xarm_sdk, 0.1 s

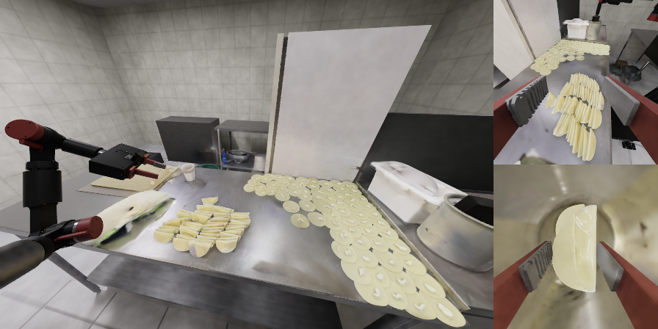R 440 -839 91, 13 -6 -99, -43 -90 0, 48. L 531 331 307, 11 -89 -43, -99 -13 1, 60. Base. Camera 100 2 583, 87 0 -50, 0 -100 0
right.set_servo_cartesian([439.9, -839.3, 90.8, 179.8, -8.4, -25.2])
right.set_gripper_position(579)
left.set_servo_cartesian([531.2, 330.5, 307.5, 178.9, -64.2, -81.8])
left.set_gripper_position(733)
base.move(0.0, 0.0, 0.0)

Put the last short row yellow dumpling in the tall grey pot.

right.set_servo_cartesian([439.8, -838.5, 90.2, 180.1, -8.4, -25.3])
right.set_gripper_position(558)
left.set_servo_cartesian([531.1, 330.5, 307.6, 179.1, -64.3, -82.0])
left.set_gripper_position(730)
